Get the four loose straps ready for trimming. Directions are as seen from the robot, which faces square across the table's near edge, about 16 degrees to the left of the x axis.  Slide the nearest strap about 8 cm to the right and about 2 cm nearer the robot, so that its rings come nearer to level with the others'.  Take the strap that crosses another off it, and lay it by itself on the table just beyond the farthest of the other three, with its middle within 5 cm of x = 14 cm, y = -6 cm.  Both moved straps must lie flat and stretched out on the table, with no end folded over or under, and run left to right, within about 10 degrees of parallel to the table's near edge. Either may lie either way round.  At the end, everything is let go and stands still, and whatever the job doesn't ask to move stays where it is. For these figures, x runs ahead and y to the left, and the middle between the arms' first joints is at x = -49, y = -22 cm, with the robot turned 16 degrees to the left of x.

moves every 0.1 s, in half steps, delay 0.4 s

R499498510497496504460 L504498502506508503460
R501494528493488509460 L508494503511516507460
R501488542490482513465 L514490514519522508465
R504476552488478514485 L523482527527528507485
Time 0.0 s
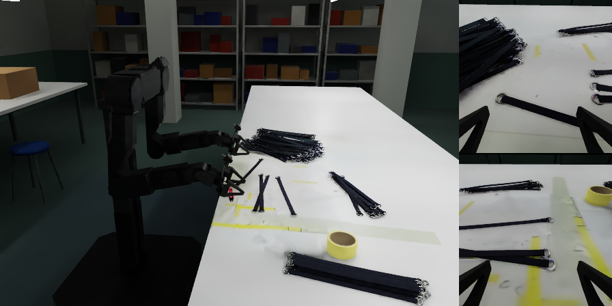C520 R512651566594533491490501401099e391652567 L525653680593535490490500401099e407651706

R508466551485476510500 L526482529527530507500
R508470553485476512500 L525490527527528509500
R506476552486476514500 L523496527528528513500
R506474554485476512500 L525496527527528511500
R506476552485478512500 L526494531527528511500
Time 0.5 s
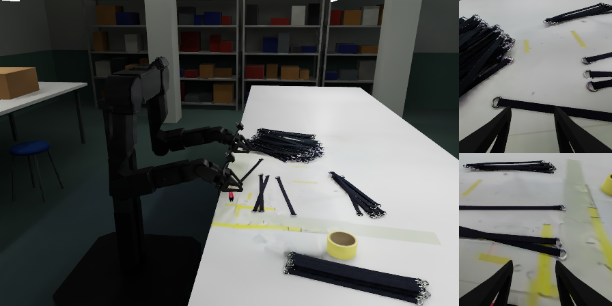C520 R511654574587549499502494400048e394652565 L527653680586545477469510405049e413648715

R506480552485478512500 L522500532528528513500
R506482552487476512500 L524498533529528511500
R506482550488476514500 L524500533528526513500
R504486548488476516500 L524500535527526511500
R506488548488476514500 L522502536527526511500
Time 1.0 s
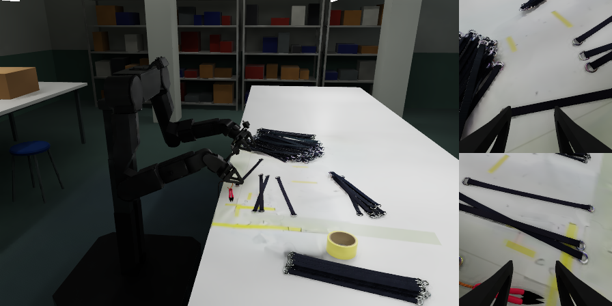C520 R510653586576564508522486404048e403651562 L531652681572559465443523421049e427639731

R505494546488478516500 L521504538528524513500
R505500544488478518500 L521502538528526513500
R505498546488476518500 L521502538528526513500
R505498546488476518500 L521504542528524513500
R508498547490478515500 L519504538526524513500
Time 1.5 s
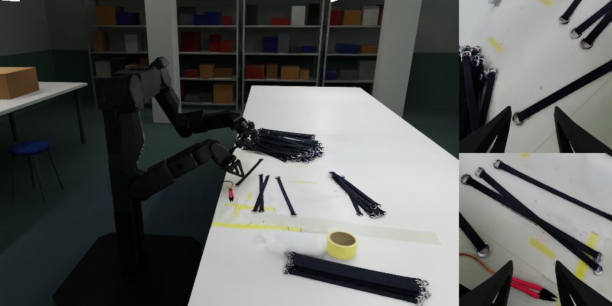C520 R509652597562577513542482411048e415649561 L534652683555573460421530446049e441627739

R506500548490478517500e570470478 L519504538526522513500
R503502546490476519500e601426416 L517504540528522513500
R507504523482474516500 L517506540528522513500
R507512495474476515500 L515506541526522513500
R500514516480478518500e595404452 L514508537526522513500
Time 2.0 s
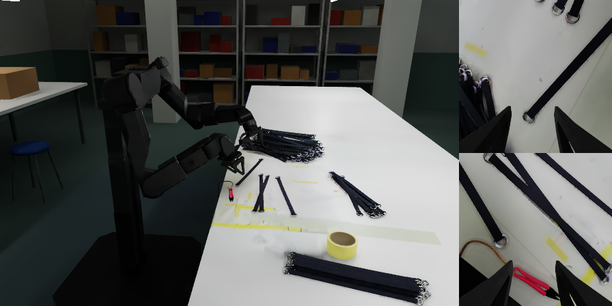C520 R508653608543589517561485422048e430643557 L537654685536586463407529477049e456616741

R500514518480476518500e589410473 L513510527526524513500
R507512505480478517500 L512510515524526513500e556442481
R506516499482480516500 L512510501522526514500e557442475
R502518502484480518500 L508510503526528513500
R504514502484482518500e557430509 L507512491520526514500
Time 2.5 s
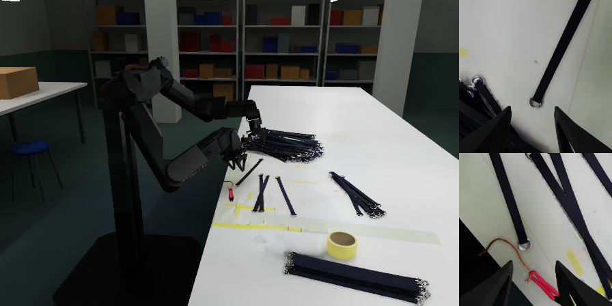C520 R508654616523596514578490439048e452623544 L539655692518596478402520506049e469605738

R508510503484482516500e556434515 L505514473516528512500
R510508501487484512500 L507508471513524509500e550442462
R505510509491486511500 L506504481513522509500e544434467
R499520512495492507500e528466519 L506512503515514504500
R505520509e528464515 L503520494
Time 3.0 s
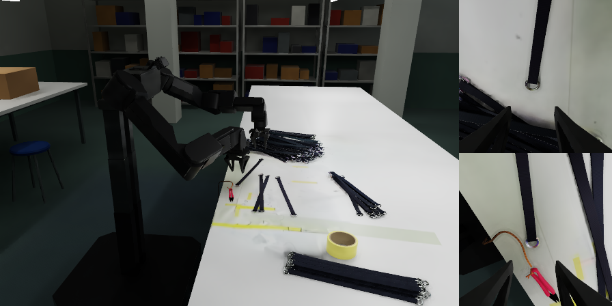C520 R508657616505600504588497453048e466608544 L540659695504600494405505531049e480594733

R504516503496496498500 L500526482e514484482
R500514504 L500522484e516480482
R499514508e519472510 L499514494504504502500
R497516510e524464513 L511504489
R504510502496494497500 L507510489
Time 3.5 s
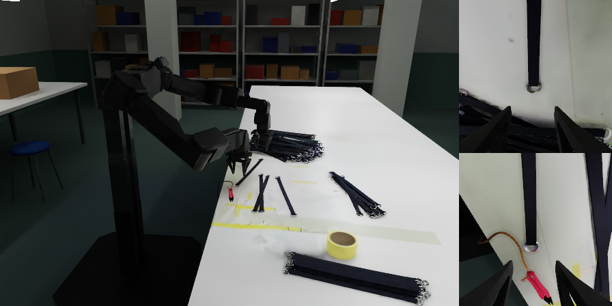C520 R508661617500600501591500457048e472601547 L541661695500600499408501539049e486586729

R504504503 L505510489e514482484
R499508506e518474512 L502510486e514480482
R499510506e520468514 L505504493506504499500
R504500502496496498500 L507502491
R503498506 L505500487
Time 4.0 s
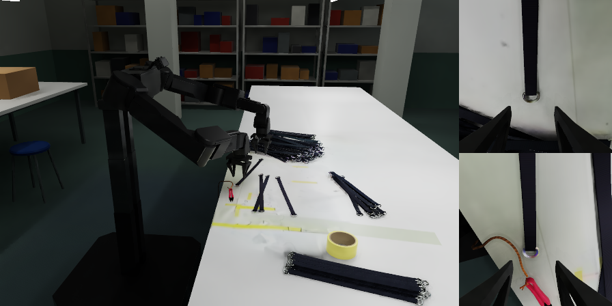C520 R508664617500600500591500458048e475596548 L540666694499600498408500539049e487584727

R499500508 L506500485
R499500506 L504500485
R501498506 L506500485
R499498506 L506498483
R501496506 L504498485
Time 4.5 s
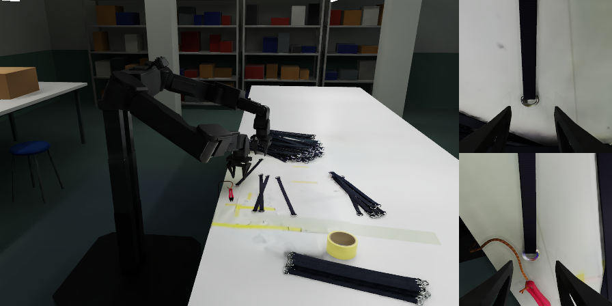C520 R508665618500600500591500457048e477593549 L540666695499600500408499539049e488582726

R502498504 L503498492
L502498498
hold
hold
hold
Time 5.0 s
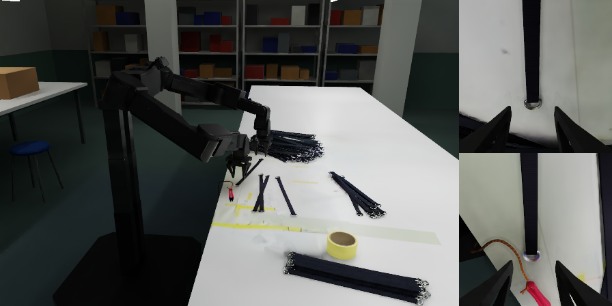C520 R508665618500600500591500458048e477593550 L540666693499600500409499540049e489582725

hold
R503502508 L500502500
R504504514 L500504500
R505506524 L502508500
R507510525e518482532 L502510500498502500500
R507514523e520480534 L500514500e505490493
R512514513494500497500 L498516504e507490493
R507518509 L498516504
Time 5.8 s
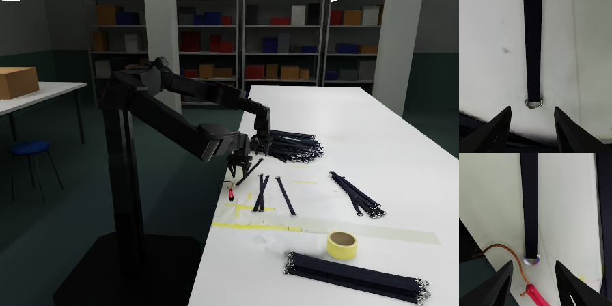C520 R509666620500600500591500458048e478593552 L541667693500600501409499541049e489582725

R501522508 L498516500
R498518502 L498512498
R496520498e505496509 L496514500
R492524499e503496510 L496518502
R496520497 L496520502
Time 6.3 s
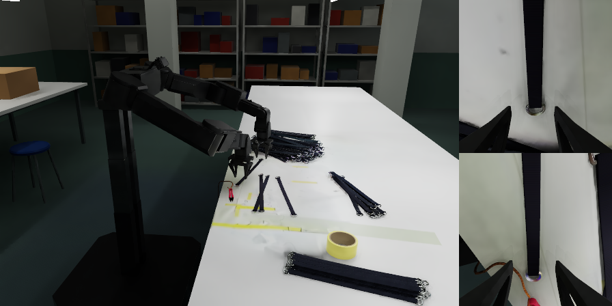C520 R511668626501600500591499458048e481590559 L542670693500600500409500542049e490581723

R504510498 L492520503
R502510498 L490522503
R498512498 L490522503e503500494
R498510498 L490518501e503498494
R496510498 L490510501
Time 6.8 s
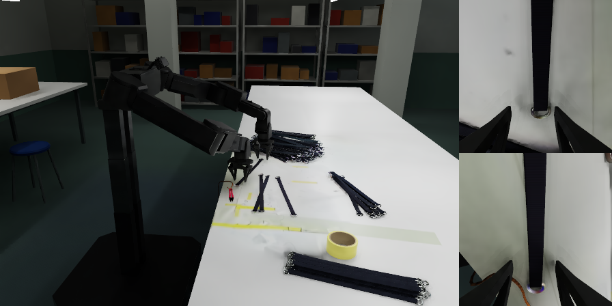C520 R511672626500600500591500458048e482590561 L543671693501600500409501542049e491581721

R496508498 L492508499
R494508501 L492508499
R494508501 L492508499
R494508501 L492508501
R496506500 L492508499
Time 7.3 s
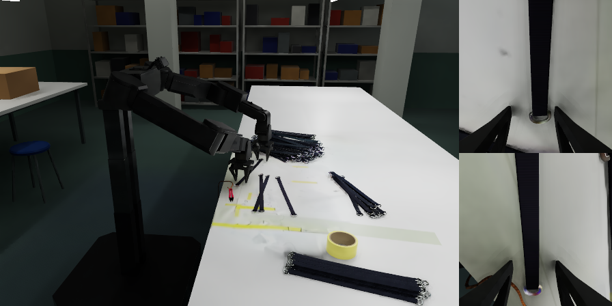C520 R511673626501600500590499457048e482591561 L543673694501600500409501542049e492581720

R496506498 L492508501
R496506500 L492508499
R494506501 L492508501
R496504500 L492508499
R496502500 L492508499
R496502500 L492508499
R498502500502500502487 L496504498500500502487
R500502500500500502487 L502502498500500502487
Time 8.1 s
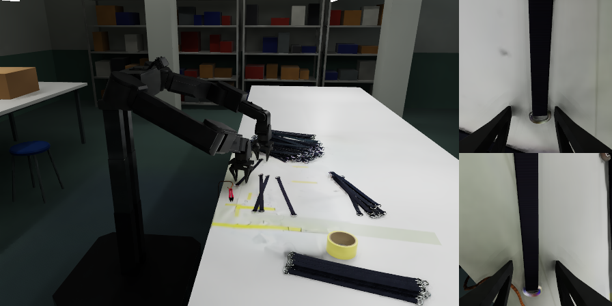C520 R511673626501600499590499457048e482591561 L543673694501600500409501542049e492581720

R502500498500502500475 L504502498500500500475
R504500498500502500482 L502502498500500498482
R502500496500502500490 L500502500500500500492
R503500496500502500490 L498502500500500500494
R502500496500502500490 L500500500500500500494
R502500496 L498502500500500500494
R505496491500496500490 L493498495500496500504
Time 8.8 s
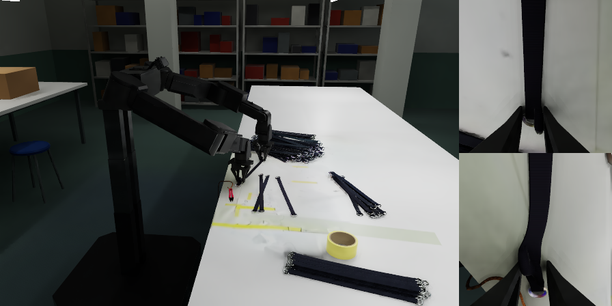C520 R511673626500600500591500459028e482591561 L543673693500600500409500541023e492581720

R506492485500492500490 L489492491500492500500
R509488471500490500490 L476490485498488500500
R511482458500486498490 L465486478494486501500
R515482436496486497490 L455486479496484500500
R519480423496484497490 L449486496498480500500
R516480428498484496490 L453492510500480498500e466510556
R517480440497486494490 L456494515500482500500e472502550
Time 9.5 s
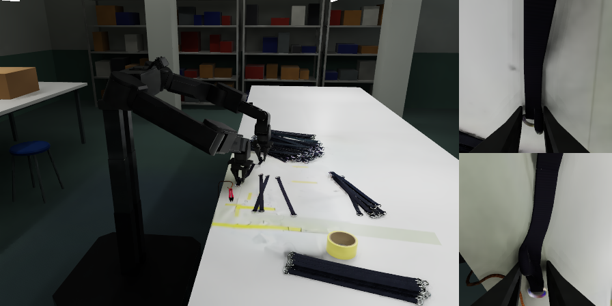C520 R510673625498600502594502467027e481590559 L540672685501600500406501535023e490584721

R511480456500488496490 L464494518504488500500
R510482465500490496490 L468500520502488502500
R510484469500492496490 L471502526502490502500
R511484471500494496490 L479500531502490500500
R513484474499496494490 L482500536502492500500
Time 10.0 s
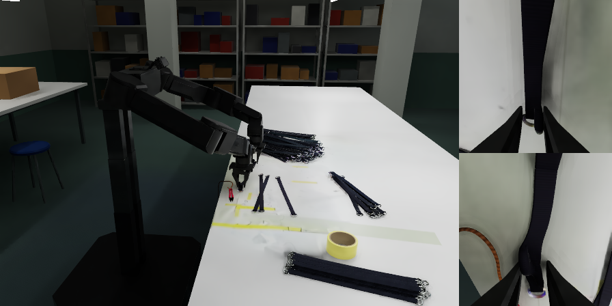C520 R511673612498600500598502479027e480586552 L530670676501600498402501522023e486589726

R513486476 L486500536504494500500
R509486477 L486500536502494500500
R509488475 L486500534
R509490475 L488502538502494502500
R509492475 L490500537504494502500
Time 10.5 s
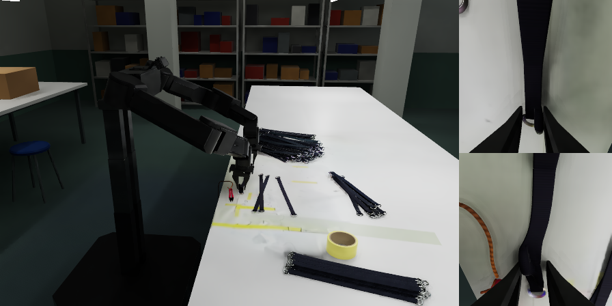C520 R511673607499600501599501484027e479585549 L525671672501600499402501517023e485591728

R509492475 L495500539504494500500
R509494475 L492500537
R509492475496502498514 L495500539502496502518
R507492477496502498514 L497498541502496500518
R510492479496502498510 L501498542504494500511
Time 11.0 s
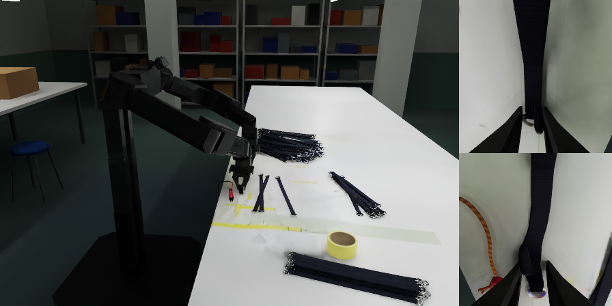C520 R511673606500600502599501485027e479584548 L524672671501600499401501517023e484592728

R512492478 L499498542504494500500
R512492478 L500498534
R512492478 L498498516
R512492478 L498500504
R512492478
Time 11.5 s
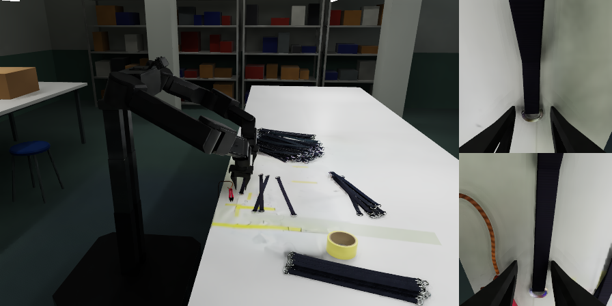C520 R510673606499600502599501487038e479584548 L523672673500600499401501516039e484592729

R512492478
R512492478
R512492478
R512492478
R512492478
R512492478
R512478478498502496505 L500486500500500500491
R513464476498502496505 L500470500500500500491
R520444467 L506454485498498500495
R526428469500498496500 L517442472
R537436457500496496500 L528446446499500494500
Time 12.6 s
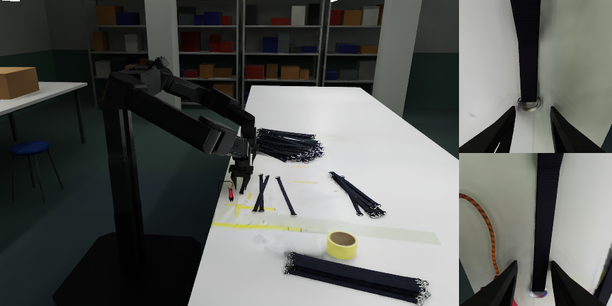C520 R510673606499600501599501486039e479584547 L522672676500600500401500515037e483591731

R542450445 L529460424
R540464451 L517478423496504498500
R545470442499504494500 L518486397494506499500
R547472438 L523490392
R547474440497504494500 L523490405e543488422
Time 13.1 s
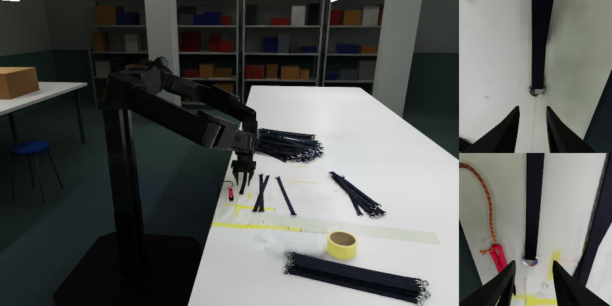C520 R513664599498600500599502490042e478577543 L524662675500600502400499509030e484588730

R553476435497504494500e492486483 L522490401498504500500e543486418
R551480436e494490487 L527494404
R546482446501508494500 L521496407
R540488443497506494500 L515498408498504498500
R536490447 L519500419
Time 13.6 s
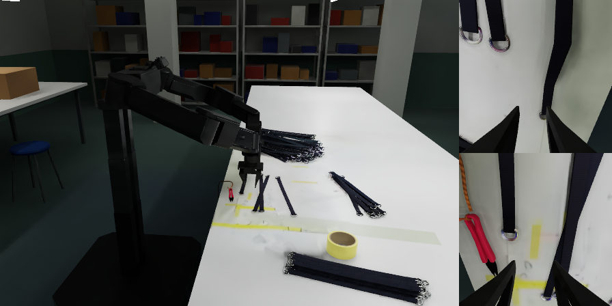C520 R519663589498600499600502491042e477574540 L528661661500600500400500509030e489587721

R533488458 L515498426e524486431
R528490466500502496500 L512498428498504498500e522486433
R525492473 L511498436
R525492475 L509502437
R520496485 L503506439
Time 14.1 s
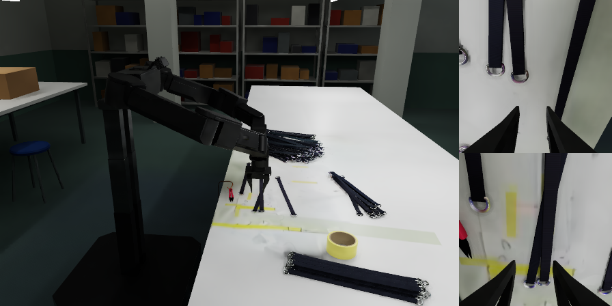C520 R527663577499600499599501490042e477574540 L532662648499600500400499508030e494587709

R518498496 L502508445
R514500498 L500510452
R510498501 L499504454
R506504501 L497506454
R505508505 L495510456
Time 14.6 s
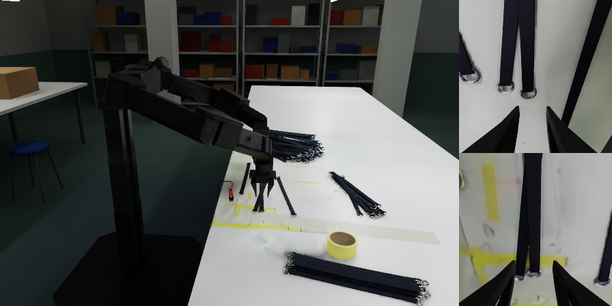C520 R530664571500600499599500490042e477574540 L535664644500600500400500507030e496586703

R503508506 L493512457
R503504506 L491512457
R502498504 L491506457
R503496506 L491502457
R503496506 L491502455
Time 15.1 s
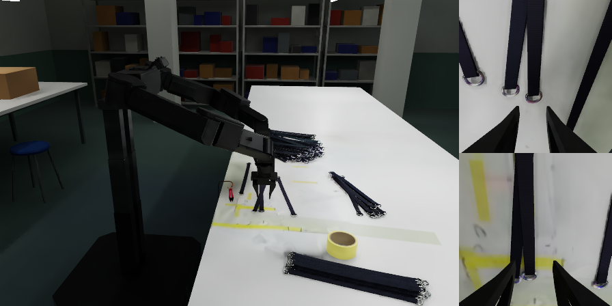C520 R531666571501600500599499490042e478575541 L536665643501600500400501506030e496586701

R503496506 L491500455
R503496506 L491500455
R503496506 L492500467
R502496504 L499500488
R502496502
hold
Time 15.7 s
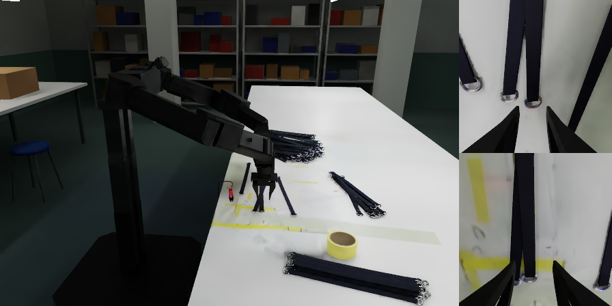C520 R531667571501600499599499490042e478576542 L535666641501600500400501508030e497587699

hold
hold
hold
hold
hold
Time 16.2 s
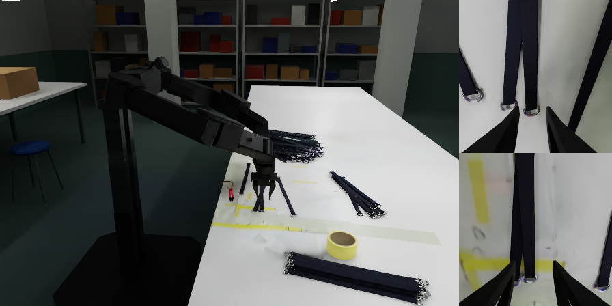C520 R531667571501600499599499490042e478576542 L535666638501600500400501509030e497587697

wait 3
R498510502 L500512500502498500500
R497518504 L498522500
R495518507 L494522499
R494522503 L494522501
R494524499 L498518502
R495520495 L498514500
